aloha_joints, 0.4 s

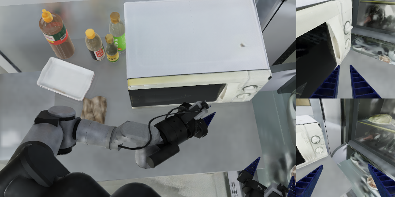R joints 10 -20 5 -136 -9 39 -82, 441 -220 243, 96 15 -24, 16 -99 4, 103. L joints -29 31 -50 -111 -23 55 26, 488 32 171, 90 -26 -35, -28 -96 1, 25. Camera 138 9 1124, 24 21 -95, 66 -76 0
[-0.500, 0.539, -0.875, -1.932, -0.406, 0.958, 0.445, 0.24, 0.181, -0.348, 0.091, -2.371, -0.155, 0.684, -1.433, 1.00]

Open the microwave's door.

[-0.517, 0.487, -0.863, -1.891, -0.435, 0.994, 0.443, 0.23, 0.181, -0.348, 0.091, -2.371, -0.155, 0.684, -1.433, 1.00]
